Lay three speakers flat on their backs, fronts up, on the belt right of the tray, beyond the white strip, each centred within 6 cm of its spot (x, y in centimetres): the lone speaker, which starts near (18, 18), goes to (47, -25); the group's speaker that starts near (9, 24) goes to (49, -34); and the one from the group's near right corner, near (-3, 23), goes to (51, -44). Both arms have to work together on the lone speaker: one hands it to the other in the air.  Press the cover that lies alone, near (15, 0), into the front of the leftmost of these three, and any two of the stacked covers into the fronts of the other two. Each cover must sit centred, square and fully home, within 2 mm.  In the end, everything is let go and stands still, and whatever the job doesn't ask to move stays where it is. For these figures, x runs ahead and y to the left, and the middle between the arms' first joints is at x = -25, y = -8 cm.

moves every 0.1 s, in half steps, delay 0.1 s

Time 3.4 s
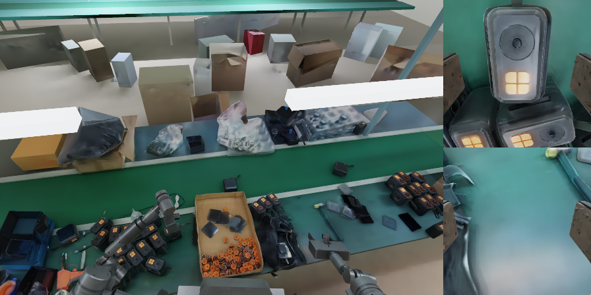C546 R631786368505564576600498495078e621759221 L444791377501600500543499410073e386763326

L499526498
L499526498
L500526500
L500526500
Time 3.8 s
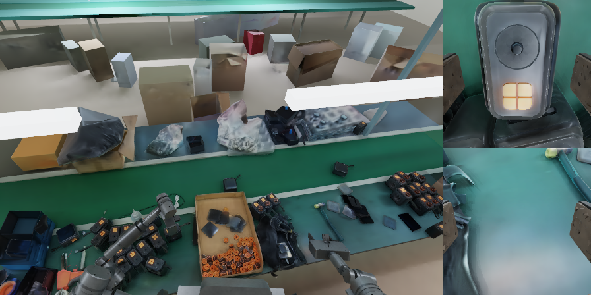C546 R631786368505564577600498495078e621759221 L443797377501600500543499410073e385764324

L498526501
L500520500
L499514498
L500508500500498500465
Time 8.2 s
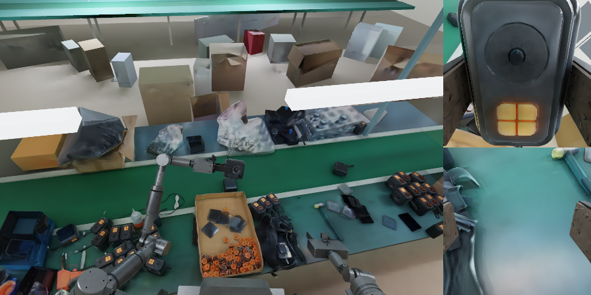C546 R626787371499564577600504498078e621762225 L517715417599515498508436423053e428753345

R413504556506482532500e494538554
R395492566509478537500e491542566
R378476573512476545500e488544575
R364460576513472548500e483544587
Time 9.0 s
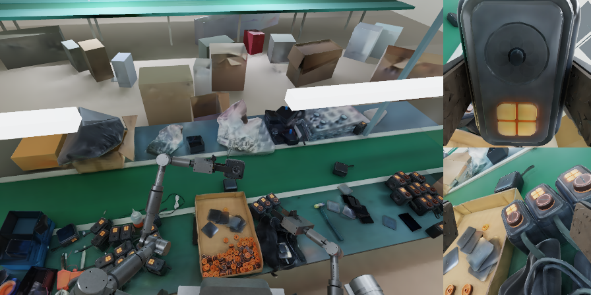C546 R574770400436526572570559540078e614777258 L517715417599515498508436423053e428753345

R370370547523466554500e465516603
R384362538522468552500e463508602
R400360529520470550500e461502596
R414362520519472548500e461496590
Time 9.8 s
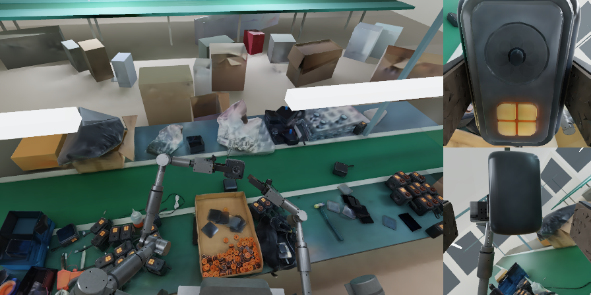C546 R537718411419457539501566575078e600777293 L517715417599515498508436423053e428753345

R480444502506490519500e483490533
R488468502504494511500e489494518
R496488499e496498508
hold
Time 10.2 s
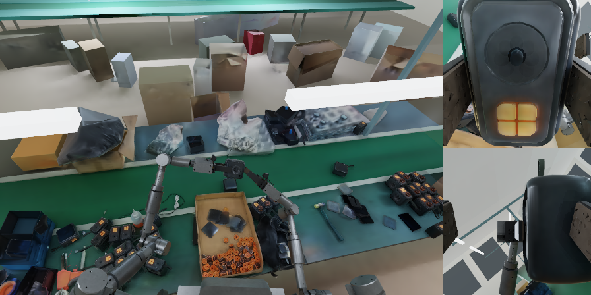C546 R534711412421449534491564576078e597776298 L517715417599515498508436423053e428753345

hold
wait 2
R493504504500500500495
R487510510500500500495
R487510510
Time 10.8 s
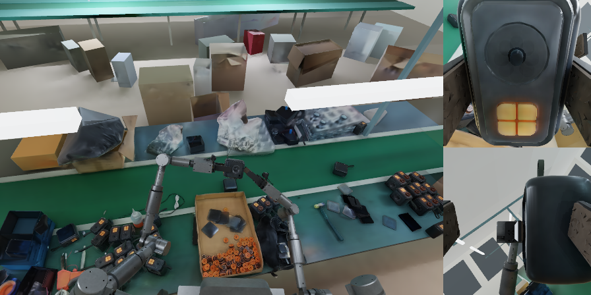C546 R534711413421448534491563577074e596775299 L516715418599515499509436423053e428753345

R488508508500500500494
R488508508500500500494
R488508508
R487508506
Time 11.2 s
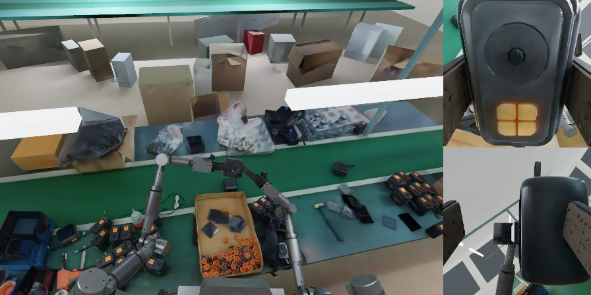C546 R533712415422447534491563577068e595775300 L516716419599515500510437423053e428753345

R487506504 L503498497
R489506504 L503498495
R489508505 L503498495
R489508504 L505496494
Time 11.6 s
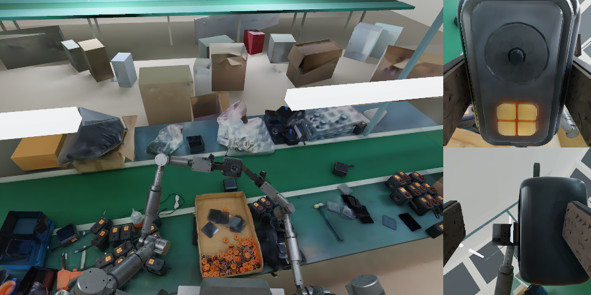C546 R532712416423447534491563577067e595775301 L515716420599516501511437423053e428753345

R488506502e508500504 L504496492
R489506504e510502505 L506496492
R490506501 L506498492
R490508501 L506498492
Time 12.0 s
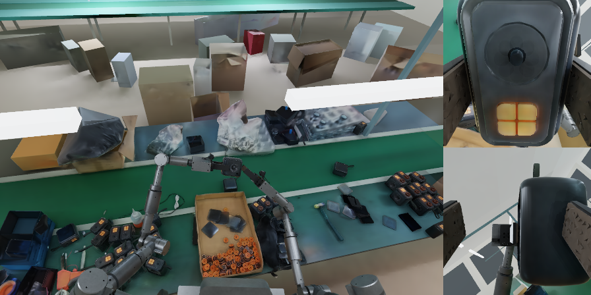C546 R532713417423446534491563578067e595774302 L514716421599516502512437423053e427753345

R489508504 L505496490
R486508502 L505494490
R488506502 L508492487
R488506502 L509488482499504496490
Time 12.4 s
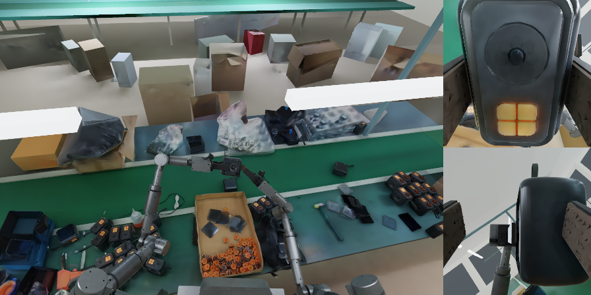C546 R531714418423447535492563578067e595774302 L514717422598518503514438423053e427754345

R486506502 L509486482499506496490
R488506502 L509486482497506497490
R488508502 L511484480498508494490
R487506500 L512484477498508492490
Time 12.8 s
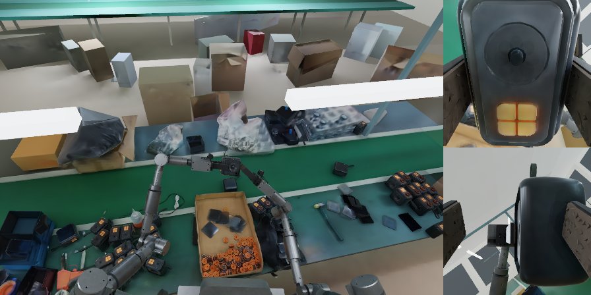C546 R530715419423447535492563577067e595774303 L513718423598519505516438423053e427753345

R489504497497498499473 L511480476498508492490
R491502497497498499473 L511478474498508492490
R466516485500494492491 L510492484
R487510493 L503500495
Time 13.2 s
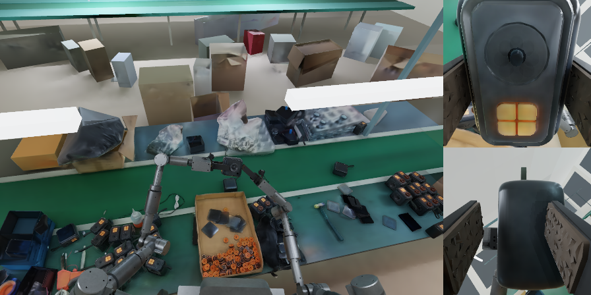C546 R533713420425444536489564576041e595774303 L516714419599515500510437423053e427753345

R457522478502494487500 L506500492
R486510490500496494500
R492504494e493498504 L505496496
R492504494e490498503 L504496499
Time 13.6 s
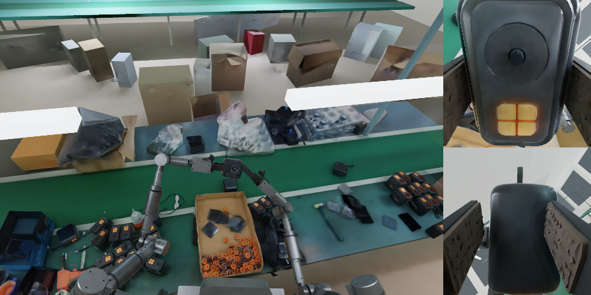C546 R532715420423447536492563577041e596774303 L515716418599516499510436423053e428754345

R490504495 L504496499
R490504495 L506496498
R492502494 L504496499
R490504495 L503496497
R490504495 L505496496
R490502495 L504496499
R496504495 L504496499
R502506493 L506496498
R505506494497498499537 L506496498
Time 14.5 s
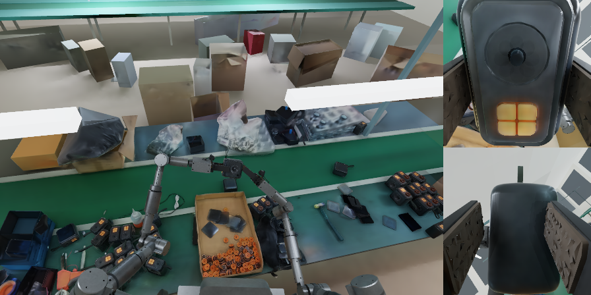C546 R532715419423447535492563577041e596774303 L515716418599516499510436424053e428754345

R507506496497498499537 L504496499
R507506496499498498520 L503496497
R504506499 L505494494
R502508499 L505494494
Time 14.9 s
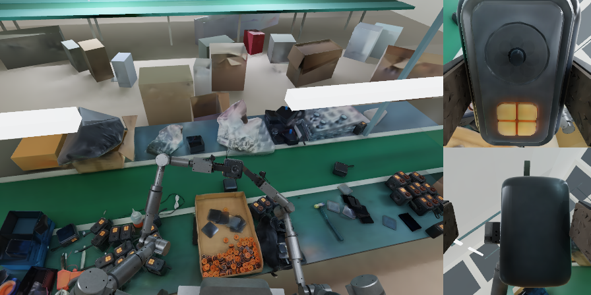C546 R531717417421449533492564577078e597775303 L517715417599516498508436423053e428754345

R510502499
R513502500
R511502501
R508502500
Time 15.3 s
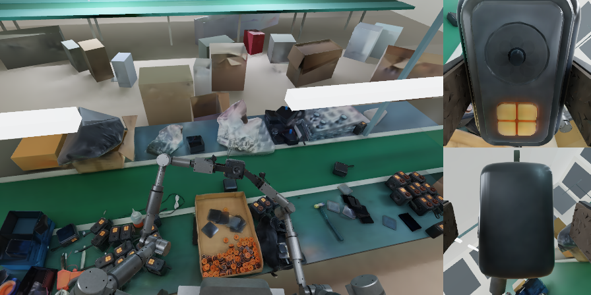C546 R532718417420450533491564576078e598775302 L518715417599516498508436424053e428753345

R508502500
R506502500
R506502500
R508500500
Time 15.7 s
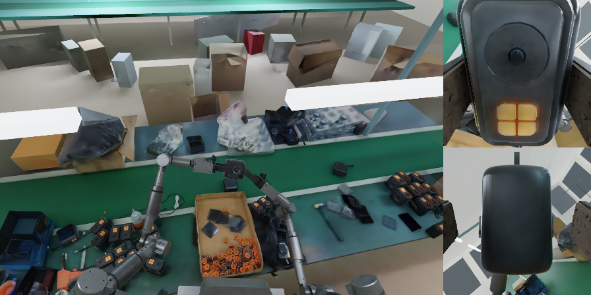C546 R534718417420450533491564576078e598775302 L518715417599516498508436424053e428753345

R508500500
R506502500
R506502500
R504502501
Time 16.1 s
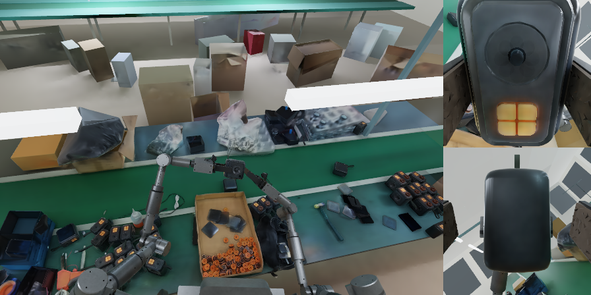C546 R535718417420450533491564576078e599775302 L517715417599516498508436424053e428753345

R506502500
R506500500
R506502500
R506502500
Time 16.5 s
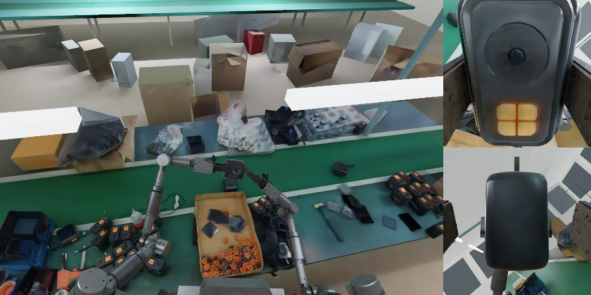C546 R536718417420450533491564576078e600775302 L517715417599516498508436424053e428753345

R504500501
hold
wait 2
R490500501500500500495
R482498502501500502495
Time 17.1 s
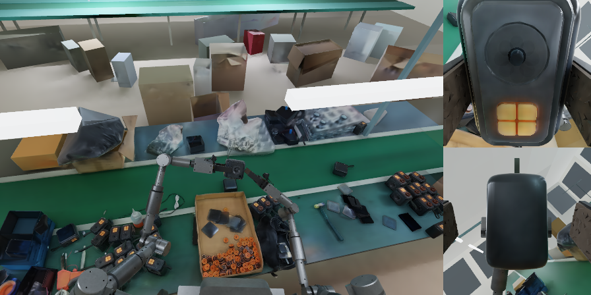C546 R536718417420449533491564576075e599775302 L517715417599516498508436424053e428753345

R484498501
R484498501500500500494
R484498501500500500494
R486498502
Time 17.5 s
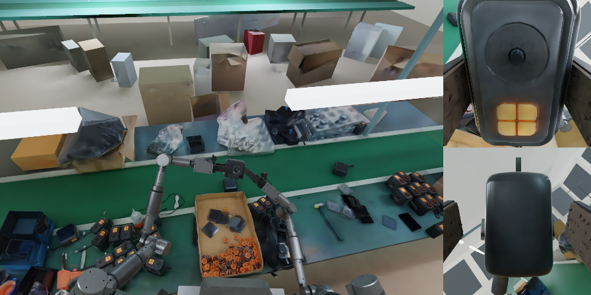C546 R534717417421448533490564577069e598775302 L517715417599516498508436424053e428753345

R486498502
R488498502
R489498499
R490498501
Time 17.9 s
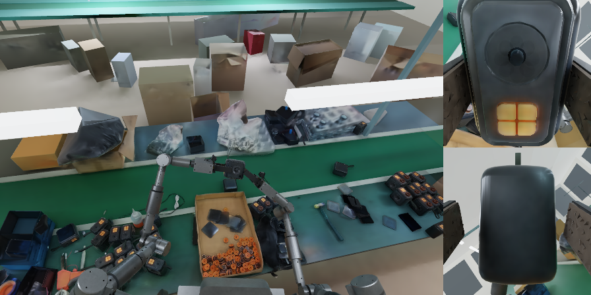C546 R531717417421448533490564576069e596774303 L517715417599516498508436424053e428753345

R492498500
R492498500
R492500500
R494500500
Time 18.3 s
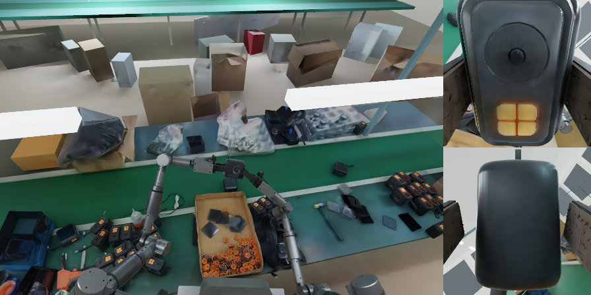C546 R529716417421448533490564577069e596774303 L517715417599516498508436424053e428753345

R496500501
R494498502
R492500500
R492500500
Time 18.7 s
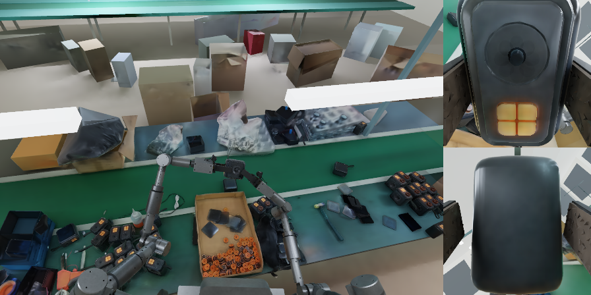C546 R528716418421448533490564577069e595774303 L517715417599516498508436424053e428753345

R494498500
R494498500
R492500500
R492500502
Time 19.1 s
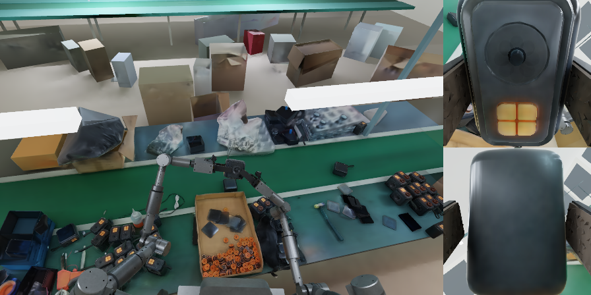C546 R527716418421448533490564577069e594774303 L517715417599516498508436424053e428754345

R496500501
R498500501500502500471
R500500500500502500471
R500500500500500500488e509502501
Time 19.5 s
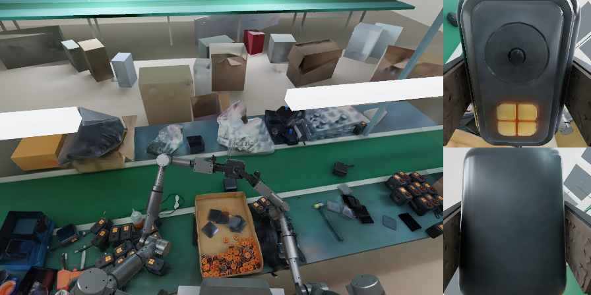C546 R526716418421448534491564576053e594774303 L517715417599516498508436424053e428754344

R500500500500500500488
R499500498500500500488
hold
hold
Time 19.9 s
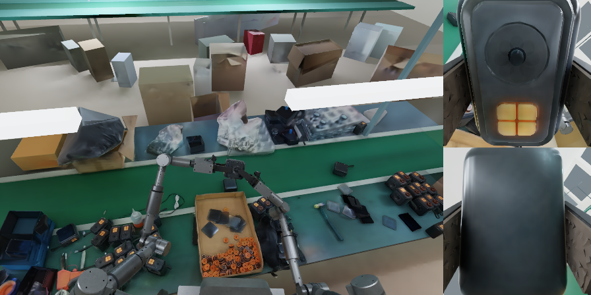C546 R526716418421448534491564576053e594774303 L517715417599516498508436424053e428753345

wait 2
L500498500500500500526
L500500500500500500526
L500500500500500500513
hold
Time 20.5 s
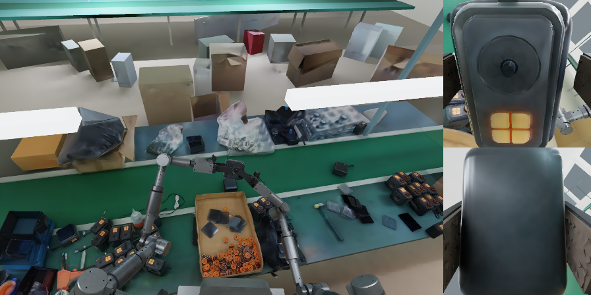C546 R526717418421449534491564576053e595774303 L518715417599515498508436423078e428753345

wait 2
L487492506
L477480513
L459466523
L446454529
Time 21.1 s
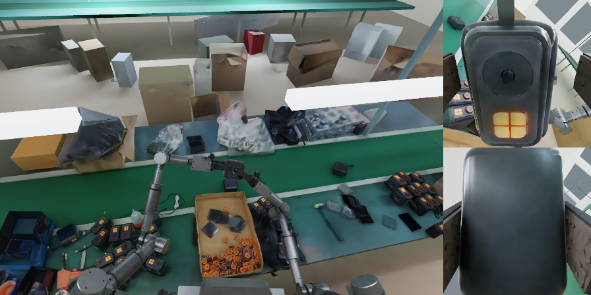C546 R526717418421449534491564576053e595774303 L513711419599515498508437423078e426751347

L456462526
L467470521
L484486509
L496496501
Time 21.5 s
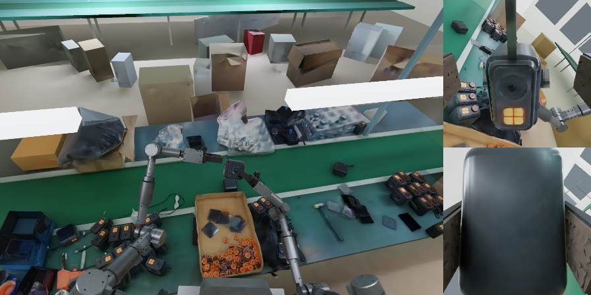C546 R526717418421449534491564576053e595774303 L505705424599515498508437423078e423747352

hold
hold
R494510506498498494490e507498508
R479538519491492484490e516496524
R465576536483488472490e530492543
